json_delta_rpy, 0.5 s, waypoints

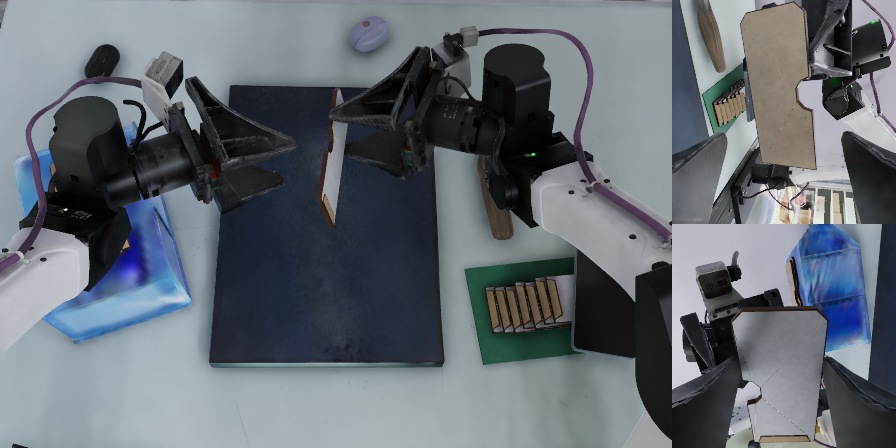R 398 -4 207, 35 91 -24, -13 -21 -97, 62. L 349 75 224, 47 -87 -16, -4 -20 98, 85. Camera -4 2 880, 39 1 -92, 2 -100 0

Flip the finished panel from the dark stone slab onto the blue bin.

{"right": {"position": {"x": 0.0, "y": 2.0, "z": 6.0}, "rotation": {"roll": 10.6, "pitch": -4.0, "yaw": 4.1}, "grip": 0.59}, "left": {"position": {"x": -5.5, "y": -24.1, "z": -2.0}, "rotation": {"roll": -9.1, "pitch": 2.6, "yaw": -5.1}}}
